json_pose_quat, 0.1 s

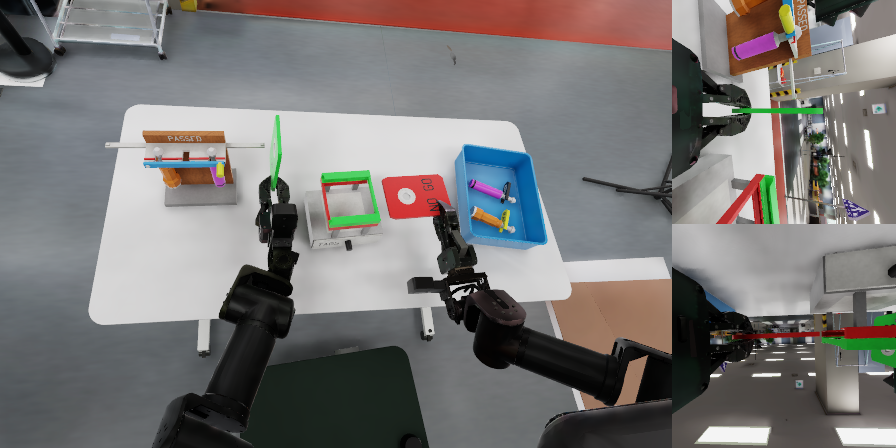R 499 -248 117, 100 -1 0, 0 0 100, 8. L 618 146 82, 98 -3 -22, -5 -99 -9, 8. Camera 176 188 850, 37 -21 -91, -16 -97 16
{"right": {"position": [0.499, -0.248, 0.117], "rotation": [0.502, 0.501, 0.500, 0.497], "gripper": 0.008}, "left": {"position": [0.618, 0.146, 0.082], "rotation": [0.020, -0.779, 0.050, -0.625], "gripper": 0.008}}

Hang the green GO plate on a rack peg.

{"right": {"gripper": 0.000}, "left": {"position": [0.622, 0.142, 0.084], "rotation": [-0.017, -0.777, 0.019, -0.629], "gripper": 0.000}}
